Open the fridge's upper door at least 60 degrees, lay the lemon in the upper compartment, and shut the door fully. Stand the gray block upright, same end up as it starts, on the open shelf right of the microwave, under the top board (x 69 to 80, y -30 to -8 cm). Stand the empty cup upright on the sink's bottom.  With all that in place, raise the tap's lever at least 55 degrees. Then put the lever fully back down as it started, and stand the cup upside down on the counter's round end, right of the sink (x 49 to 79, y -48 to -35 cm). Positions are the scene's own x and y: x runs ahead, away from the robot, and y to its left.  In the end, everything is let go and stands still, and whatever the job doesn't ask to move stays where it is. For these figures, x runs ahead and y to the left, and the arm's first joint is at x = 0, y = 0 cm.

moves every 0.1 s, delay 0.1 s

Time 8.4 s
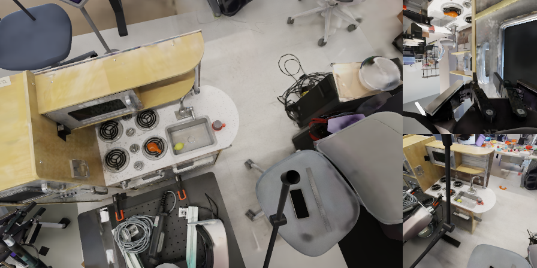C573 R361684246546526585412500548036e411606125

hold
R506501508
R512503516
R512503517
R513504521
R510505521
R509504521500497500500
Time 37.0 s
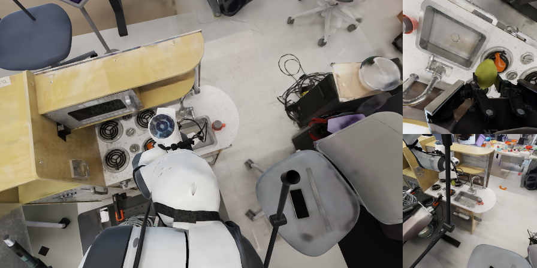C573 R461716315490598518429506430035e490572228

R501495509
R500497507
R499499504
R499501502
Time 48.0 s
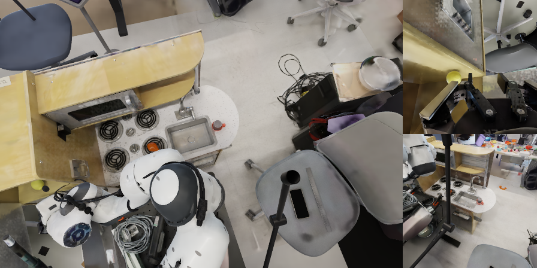C573 R346712242425565516481502402051e492623254

R545466482491483486500
R550460496492488482500
R542466505496493484500
R545475513503498483500
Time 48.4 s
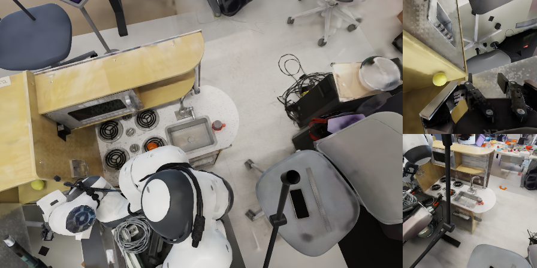C573 R356704234429570493496487401051e492606250

R550481517506503482500
R554483513504507482500
R545488507503506486500
R548490507503509486500
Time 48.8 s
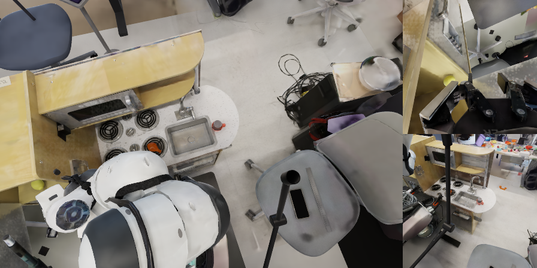C573 R367699238439580496492489401051e484581238

R550491507502511487500
R551491506502512487500
R549491505502512488500
R543491504502511489500
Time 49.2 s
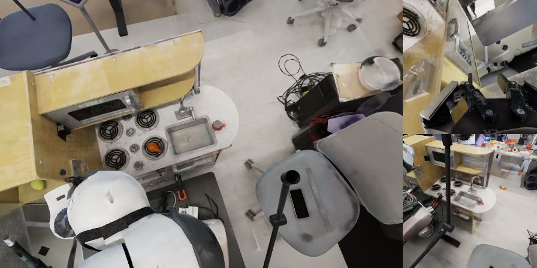C573 R380698241449586503481491402051e478567225

R536492503502509491500
R529492502502508492500
R523493501502506494500
R518494500502505495500
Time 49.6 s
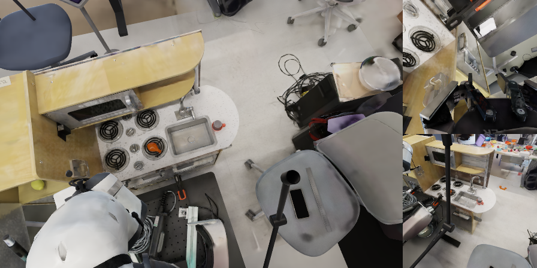C573 R391697243457590508471495404051e472559213

R514494499501504496500
R512495499501504497500
R510495500501503498500
R510495500500503498500
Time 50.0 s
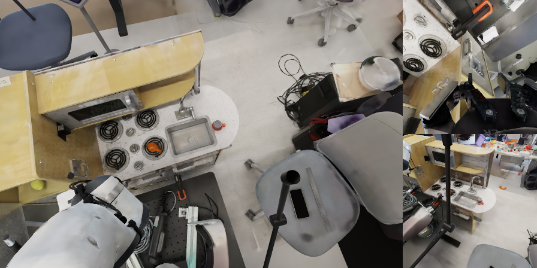C573 R395697243461591511467497406051e469556207

R509496499500503498500e485494482
R505495499
R502495499
R499495499
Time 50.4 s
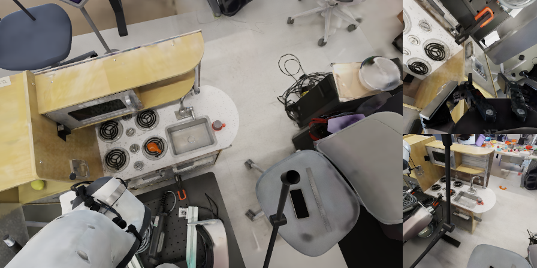C573 R398697244463592513464499407051e467555204

R498495498
R497495498
R497495498
R498497499
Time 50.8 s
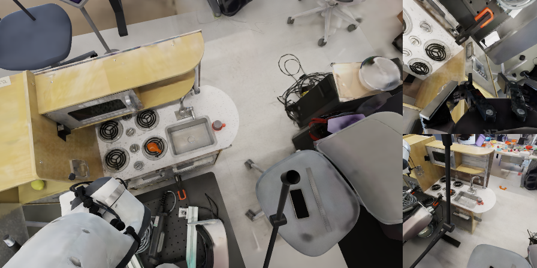C573 R398696244464592513463499407051e466554202

R499498500
hold
hold
hold
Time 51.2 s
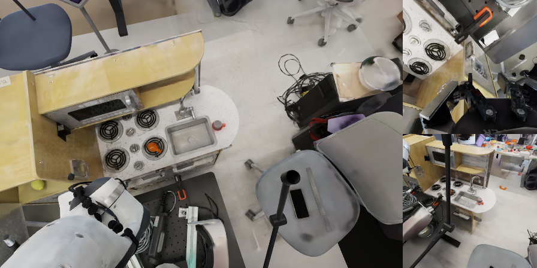C573 R398695243463592513463499407051e465554201

R500501501e501500502
R501502505501501499500e499500500
R503503512503503497500e494499497
R505504520506506495500e489498492
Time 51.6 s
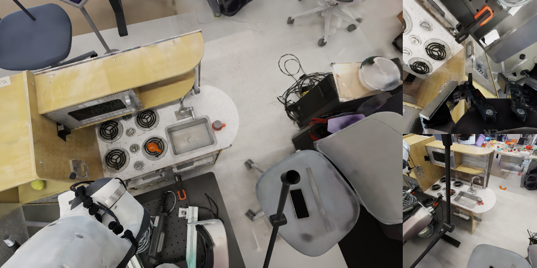C573 R398695244463592514462499407051e464554201

R507504529509509492500e483497486
R510502538512512490500e480496479
R514498544514515488500e478496473
R516490549516517488500e479495466
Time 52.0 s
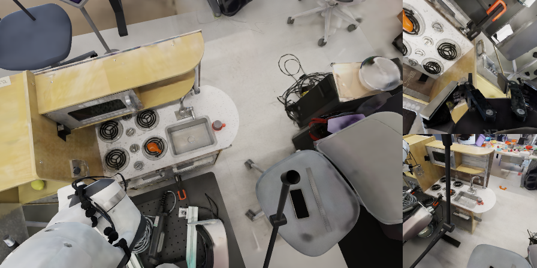C573 R398695251468592521455505411051e462553198

R517478553518519489500e482495459
R517466554519520490500e488495452
R517454551519522492500e496495447
R518446544518523494500e505496444
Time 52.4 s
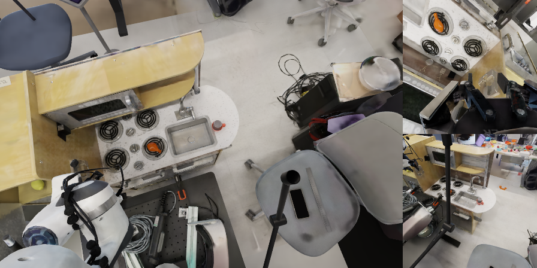C573 R401688269483589542438524425051e457552187

R519441533515523498500e515497444
R519440521511523501500e525499446
R519443510507523504500e535501451
R518451498501522507500e543503458
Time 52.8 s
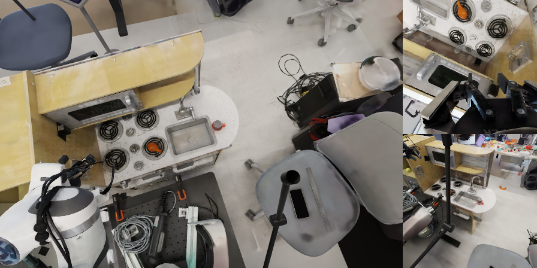C573 R402671281491581558424532443051e459551174

R516461486496520509500e549505466
R514473477491517510500e553506475
R511485470487514511500e555508484
R508496465483510511500e554509493
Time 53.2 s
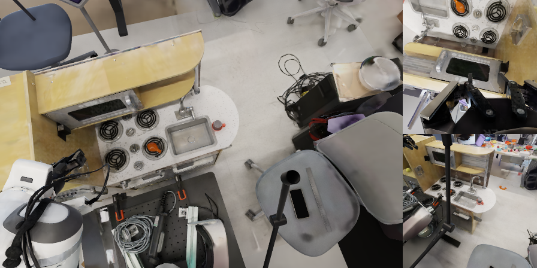C573 R403650281491579560409518462051e473552161

R505505462481507510500e550509500
R503511462480505508500e544509505
R502516464481503505500e537508508
R503519468484501502500e529506510
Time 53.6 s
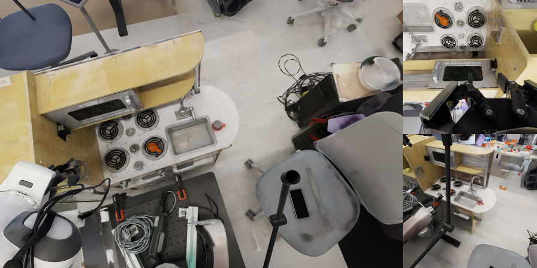C573 R401645273481585550405497469051e488555159

R505520475487500499500e519504510
R508521482490500496500e510501508
R509521488492499495500
R510521491494499494500
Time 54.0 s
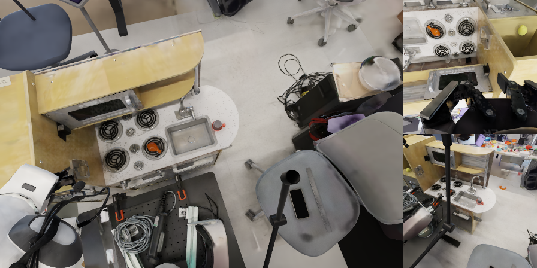C573 R399644268476587543405488470051e494557160

R510521492494499493500
R510521492495499493500
R508517494495499494500
R505512497497500496500
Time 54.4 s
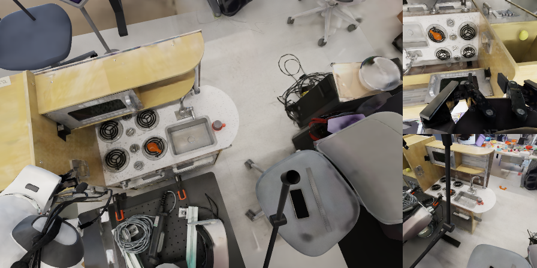C573 R401647266478589540405490470051e495557160

R502507501498500497500
R500503502
R499501503
R499499504
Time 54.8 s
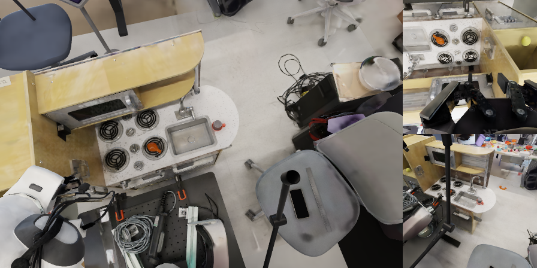C573 R402650265480591538405492470051e495557161

R499497504
R499497503
R500498502
hold
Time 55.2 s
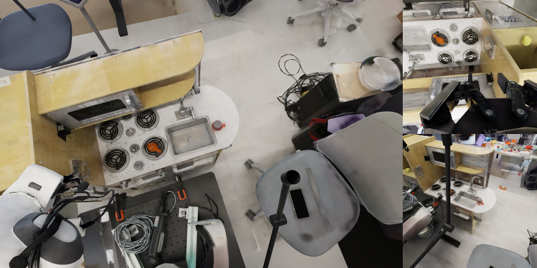C573 R402650266481591538405492470051e494557162

hold
hold
hold
R487496493499504500460
R474493487497507499460
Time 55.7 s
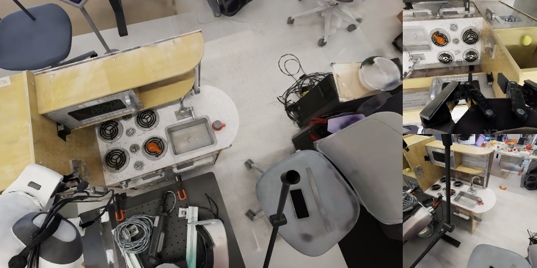C573 R402649266481591538405492470050e494556162

R474493487497507499460
R467492485496509499461
R464493484495511499471
R459492482494513499481
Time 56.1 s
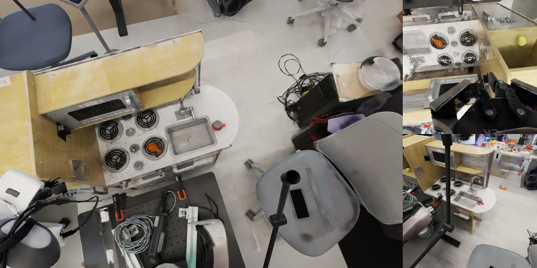C573 R395647262484592536404493475014e491555163

R455491480494514500490
R453491479494515500500
R453492480494515499500
R464495485495512499500
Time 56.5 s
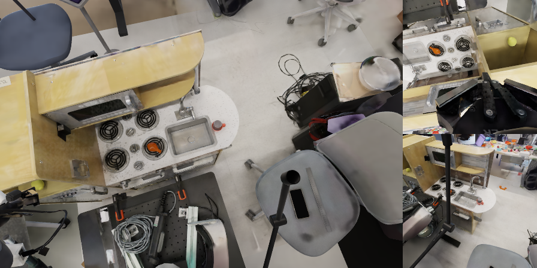C573 R383644255489594533401493486000e485553167

R464495486495513500500
R462495485494514500500
R458494481494515500500
R465495484495512500500
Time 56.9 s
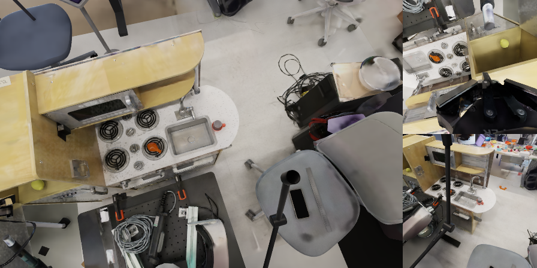C573 R374642251492595530400494495000e478552170

R463496484495512500500
R462496483495514500500
R457495480494515500500
R464496484495513501500
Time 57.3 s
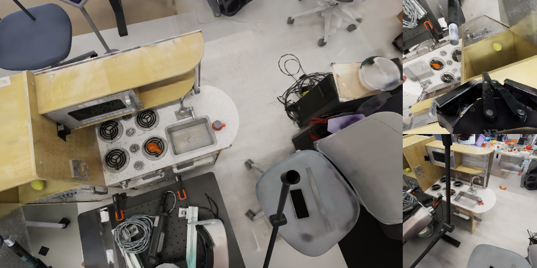C573 R363640245496596526400494507000e470551174

R462497483495513501500
R461497483495514501500
R457496480495516500500
R464497483496513500500
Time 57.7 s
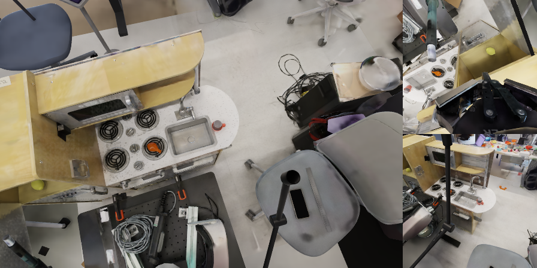C573 R352638239498597523402494517000e462551177

R462499482496514500500
R460500481496515501500
R455499479495517501500
R463499482496514501500
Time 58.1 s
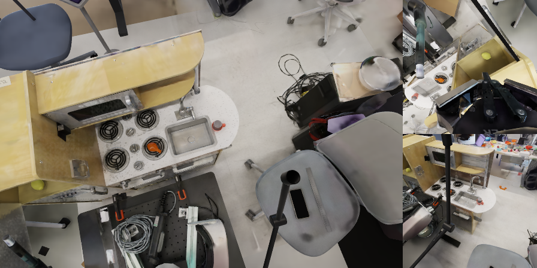C573 R342637234501598520404495528000e454552181

R462501482496515500500
R460504481497517500500
R456505477497519500500
R464504482498516500500
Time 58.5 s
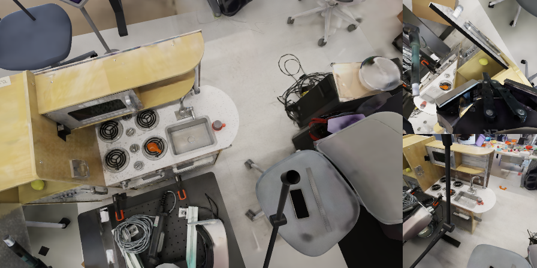C573 R332637228503598517409496540000e445554185

R465511483500517499500
R466516484502520497500
R469517486503519497500
R471526486505519495500
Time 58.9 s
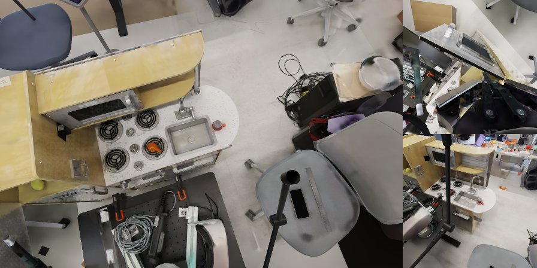C573 R323640221508598516416498554000e435558187

R475533488507520494500
R480530491507518494500
R481534493507517494500
R483537494507516494500
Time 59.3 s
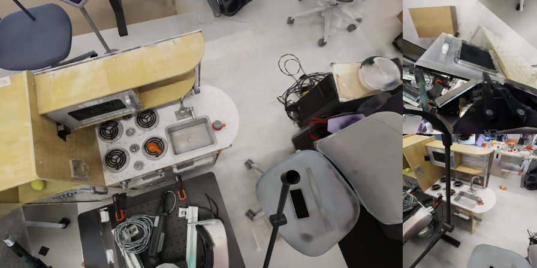C573 R319648217516597518424500566000e425564189

R483540495507517493500
R485544497507514494500
R487547499507512494500
R489548501506510495500
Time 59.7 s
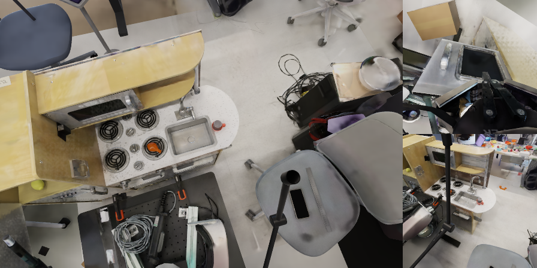C573 R316662213527594521435502576000e413572189

R491534503505507497500
R499532505505505497500
R507531508506503497500
R513534509506502496500
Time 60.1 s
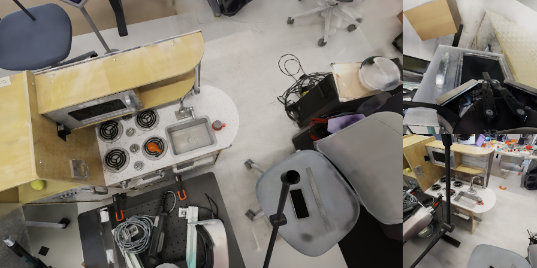C573 R315675213534591523439503579000e406579189

R511526507505502498500
R521519509506497498500
R530511511507493498500
R531505511506492499500
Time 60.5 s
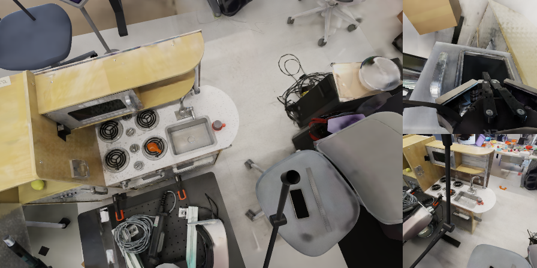C573 R320683215539588527438504579000e405581189

R537500514507486498500
R540496517507481497500
R543494522508477496500
R546494525509475496500
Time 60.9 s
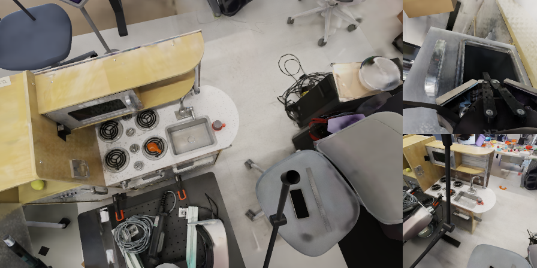C573 R328685219540583538429502570000e408577188

R545495530509474496500
R544495533509473496500
R540495537509473496500
R537495538509473497500
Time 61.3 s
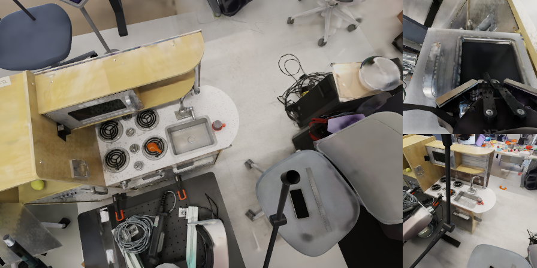C573 R338685228535575556414501551000e415570187

R531495538509474497500
R527496538509474498500
R521496534507476499500
R517498530506478499500
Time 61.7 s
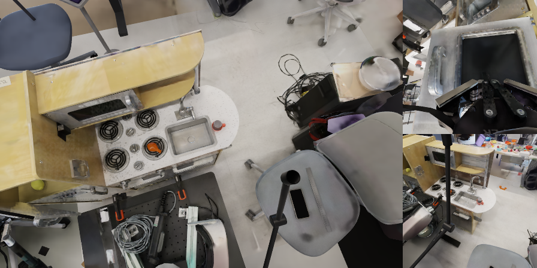C573 R344684241523566572404501529000e422565186

R514498518502485500500
R511499513501487501500
R508499511501488502500
R506499507500490502500
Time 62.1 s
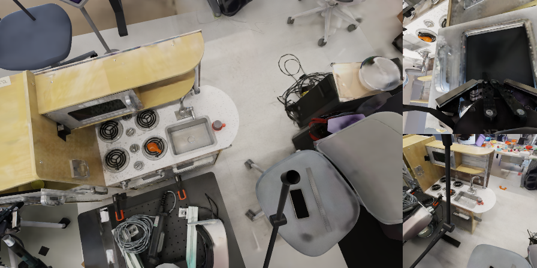C573 R346683249514561578401502516000e425563187

R506500507500491502500
R505501506499492503500
R505501505499492503500
R505502504499493503500
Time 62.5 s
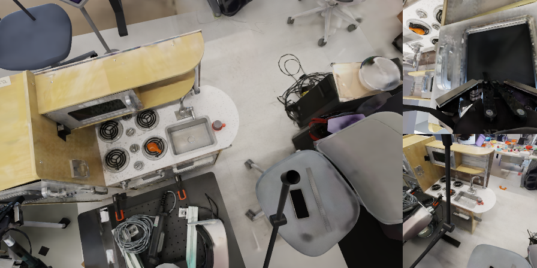C573 R346683253508557582400503507000e426563187

R505502504499493503500
R505502503498494504500
R504502503498494504500
R504502504498495504500
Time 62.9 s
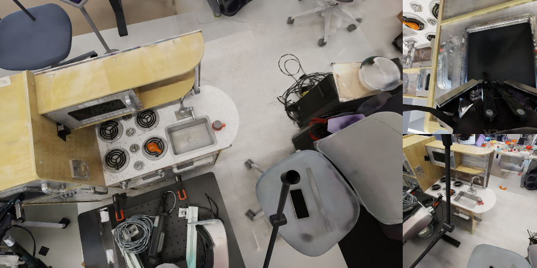C573 R346683254504555583400504503000e426562188

R504502506498495504500
R504502505498496504500
R504502505497497503500
R504502505497498503500
